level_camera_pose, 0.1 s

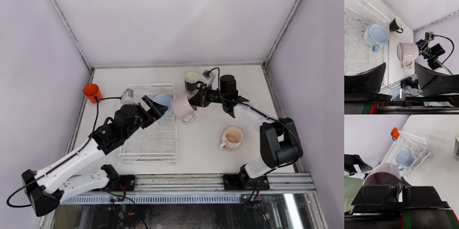R 57 753 517, -88 29 37, 47 63 62, 5. L -86 683 418, 44 37 82, 65 -76 -1, 88. Camera 953, -3 86 51, 100 4 0
R514688379412529537547563562005 L479671354544537582565424499088

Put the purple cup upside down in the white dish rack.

R508676382409502542529575559000 L482661353552520583538408498088
